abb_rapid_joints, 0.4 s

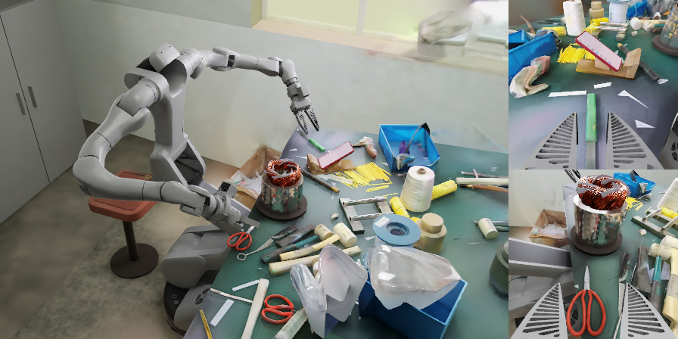R joints -114 -71 21 -113 28 -15 66, 398 -230 100, 19 67 -71, 98 -20 8, 106. L joints 115 73 -24 -67 -39 0 -66, 449 539 73, 57 -47 -67, -67 -75 -5, 51. Camera 899 -1457 1226, -29 77 -56, 94 35 0
T_ROB_R: MoveAbsJ [-113.7,-71.2,21.4,-113.1,28.5,-14.9,66.0], vmax, fine, tool0;
T_ROB_R: g_MoveTo 105.9;
T_ROB_L: MoveAbsJ [115.3,72.6,-23.8,-67.4,-38.8,0.2,-65.7], vmax, fine, tool0;
T_ROB_L: g_MoveTo 51.2;

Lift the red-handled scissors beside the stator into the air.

T_ROB_R: MoveAbsJ [-111.1,-75.5,14.8,-104.7,27.6,-10.2,69.4], vmax, fine, tool0;
T_ROB_R: g_MoveTo 107.8;
T_ROB_L: g_MoveTo 52.5;
